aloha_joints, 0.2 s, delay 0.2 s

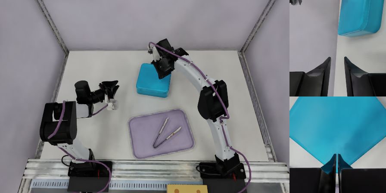R joints 30 134 125 -54 -4 -3, 458 -27 112, 37 30 -88, 57 -82 -5, 2. L joints 5 97 32 44 63 87, 391 195 135, 49 -86 -14, -38 -6 -92, 22. Camera -160 18 965, 50 3 -86, 2 -100 -3
[0.081, 1.684, 0.566, 0.768, 1.105, 1.521, 0.26, 0.518, 2.340, 2.184, -0.944, -0.062, -0.053, 0.03]

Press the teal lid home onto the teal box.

[0.084, 1.664, 0.564, 0.741, 1.080, 1.522, 0.25, 0.537, 2.438, 2.358, -1.038, 0.000, -0.003, 0.02]
